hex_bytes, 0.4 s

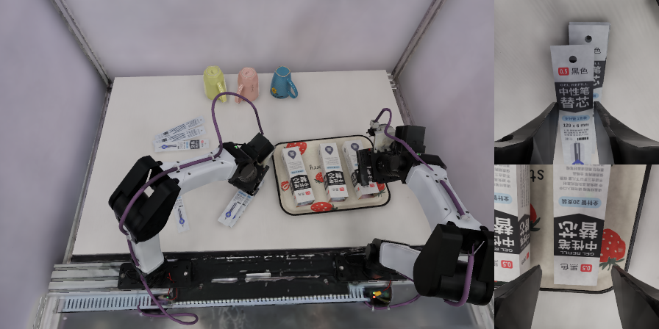R 362 818 379, -9 88 47, 98 1 17, 73. L -16 862 363, 14 96 26, 85 2 -53, 34. Camera 907, -1 89 46, 100 1 0

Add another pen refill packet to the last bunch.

8008008008008008001D27DC80C892800800800A6C
